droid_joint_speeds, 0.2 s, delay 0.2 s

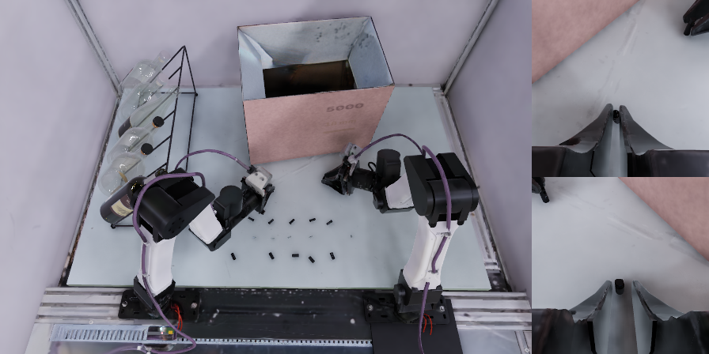R joints 6 115 36 53 -57 -22, 367 -135 24, 41 88 -24, 90 -43 -1, 20. L joints -40 114 26 76 -1 1, 328 30 35, 76 -62 -20, -64 -77 -1, 7. Camera -183 9 954, 51 3 -86, 2 -100 -3

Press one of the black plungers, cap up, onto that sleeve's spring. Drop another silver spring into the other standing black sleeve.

[0.00, 0.00, 0.00, 0.00, 0.00, 0.00, 0.96, 0.04, -0.50, 0.09, -0.65, 0.08, 0.02, 0.91]
